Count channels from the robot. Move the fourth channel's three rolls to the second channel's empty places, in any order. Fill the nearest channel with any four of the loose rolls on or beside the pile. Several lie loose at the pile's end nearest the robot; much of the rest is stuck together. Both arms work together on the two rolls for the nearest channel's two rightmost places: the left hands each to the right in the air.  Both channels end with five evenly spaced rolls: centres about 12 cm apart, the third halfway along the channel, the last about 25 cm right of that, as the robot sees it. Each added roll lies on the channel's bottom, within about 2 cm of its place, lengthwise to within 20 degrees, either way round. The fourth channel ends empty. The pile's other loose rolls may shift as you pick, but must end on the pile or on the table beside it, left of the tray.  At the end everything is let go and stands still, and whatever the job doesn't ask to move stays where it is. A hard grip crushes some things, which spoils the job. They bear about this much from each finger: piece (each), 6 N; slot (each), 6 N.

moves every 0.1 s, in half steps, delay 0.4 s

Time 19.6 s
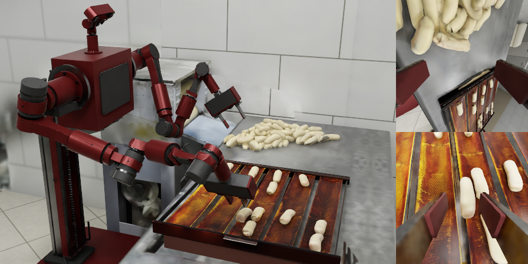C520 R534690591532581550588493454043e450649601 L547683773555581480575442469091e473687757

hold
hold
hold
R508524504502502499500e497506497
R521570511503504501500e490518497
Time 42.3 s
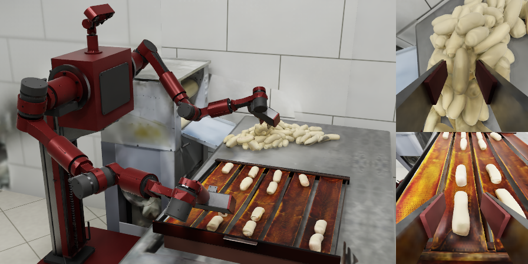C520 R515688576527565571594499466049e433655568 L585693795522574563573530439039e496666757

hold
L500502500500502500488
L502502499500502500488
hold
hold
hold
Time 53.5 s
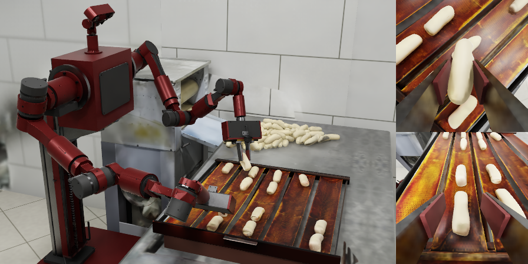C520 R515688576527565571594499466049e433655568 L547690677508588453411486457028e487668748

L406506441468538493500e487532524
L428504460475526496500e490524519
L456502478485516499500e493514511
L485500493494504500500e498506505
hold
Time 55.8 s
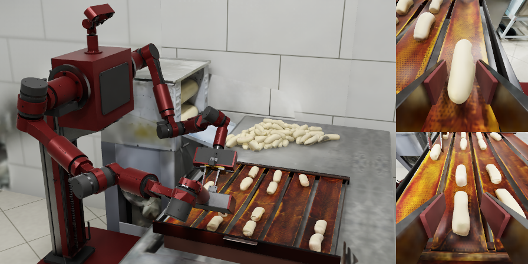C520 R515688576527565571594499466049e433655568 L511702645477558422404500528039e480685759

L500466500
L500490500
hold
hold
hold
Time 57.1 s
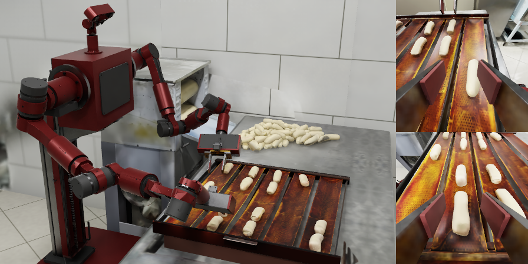C520 R515688576527565571594499466049e433655568 L519685646487554417402508520044e480683756

L633484690496436484500e435508473
L611516726504430492500e432506472
L578546753508428499500e430502472
L540570765515430505500e435496473
L498584763519434512500e440492475
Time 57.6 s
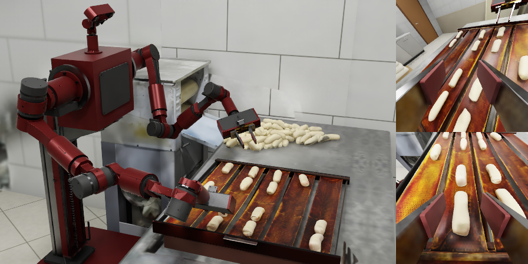C520 R515688576527565571594499466049e433655568 L554669675535540415407528475044e466685750

L462588744521442518500e447490477
L436582715522450520500e454490480
L425568674520458518500e460490483
L433550625514470514500e470492488
L458530571508484510500e483496494
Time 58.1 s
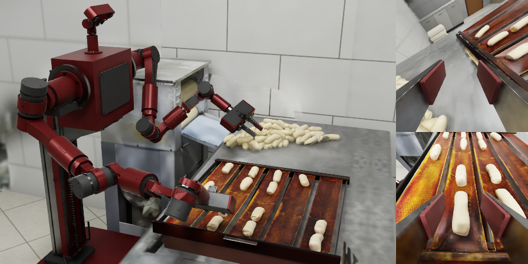C520 R515688576527565571594499466049e433655568 L568682736574548453435533431044e450686744

L482512528503494503500e495498498
L496500506
L499500498
hold
hold
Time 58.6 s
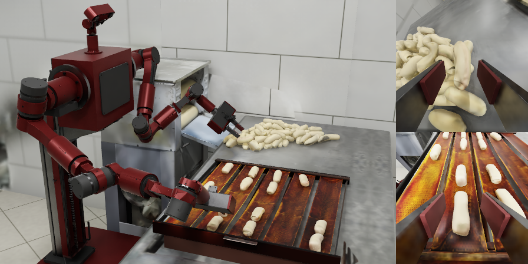C520 R515688576527565571594499466049e433655568 L552698777576564488456537418044e441684740

hold
L510518505e501512515
L524556513e497534537
L523566517e492538543
L510536511e498520524
L501508504
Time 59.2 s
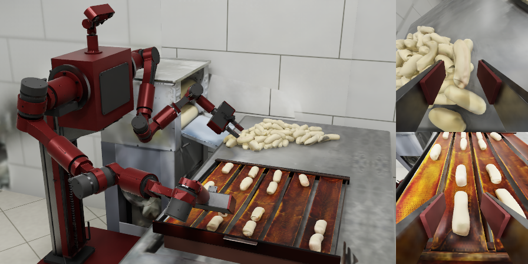C520 R515688576527565571594499466049e433655568 L552698777576563488456537418044e441684740

hold
hold
hold
L499500498500502500487
L500500500500502500487
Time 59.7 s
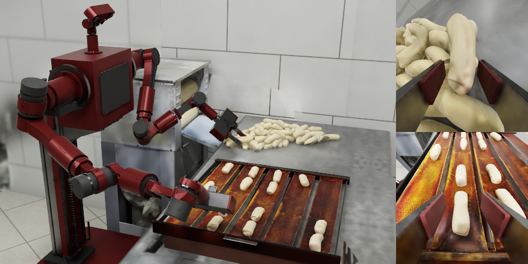C520 R515688576527565571594499466049e433655568 L555708780576564488456538419044e439689746

hold
hold
hold
hold
hold
hold
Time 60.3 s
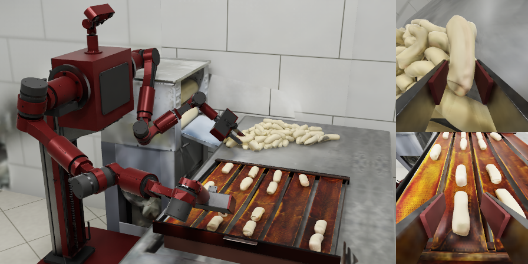C520 R515688576527565571594499466049e433655568 L556708779576564488455537419034e439689746

hold
hold
L485458488
L469418479
L481442483
L495484493
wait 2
L509496478496504499500e504500501
L528486413489518500500e513500500
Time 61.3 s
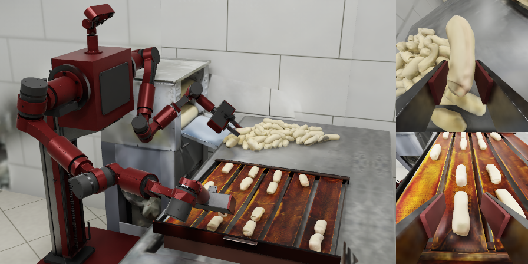C520 R515688576527565571594499466049e433655568 L552697777577563487456537418034e441683740

L543472327481538501500e523498500
L536456255475554503500e534496500
L504444209475566507500e540494500
L457444190483574513500e546490498
L406454202494578517500e548488497
L364474239505576519500e548484497
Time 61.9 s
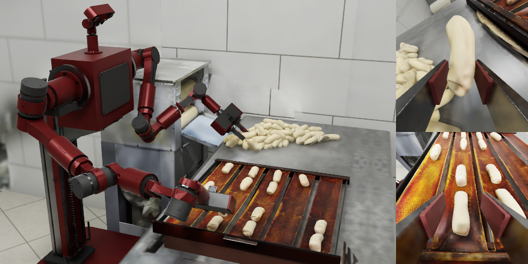C520 R515688576527565571594499466049e433655568 L558693750571562466440529425034e445683740

L341500294518570519500e545484496
L337522353526560518500e541484496
L359534407528548518500e535484496
L393534448526534512500e526486497
L440522475517518505500e515492499
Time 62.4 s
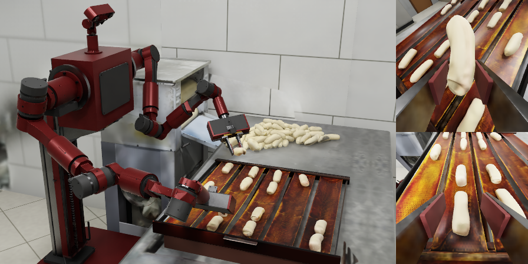C520 R515688576527565571594499466049e433655568 L540683681528564428405512473034e455681740

L478508491507508502500e506498500
hold
hold
hold
hold
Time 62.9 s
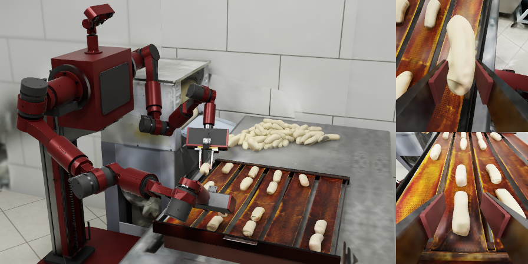C520 R515688576527565571594499466049e433655568 L508689656492579439401500513034e463677739

R503498514498498501500e503504508
R506494551494494502500e515514529
R510490603489488506500e525528557
R506486649486482507500e533534579
R496480680483478506500e533540596
R480476695482476504500e528540605
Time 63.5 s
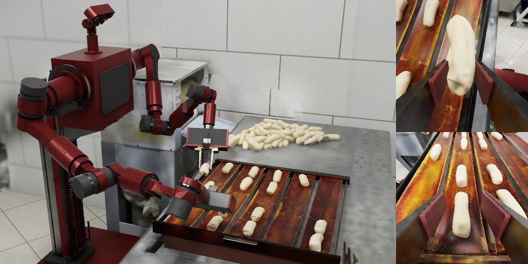C520 R515688577526565571594499466049e433655568 L508690656492580440401500514034e463677739

R467474693485478501500e521538605
R457474673489482498500e512534598
R458480635490486497500e507526576
R470486581493490498500e505514547
R488496530e501506519
